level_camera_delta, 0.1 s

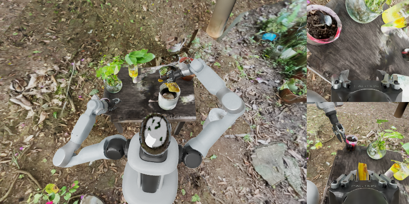R 83 1008 701, -76 65 5, -6 -15 99, 27. L -254 1193 593, 35 82 46, 63 -57 53, 71. Camera 1377, 2 89 46, 100 -2 0

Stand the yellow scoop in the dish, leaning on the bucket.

R486497510498504503473 L500500500500500500498
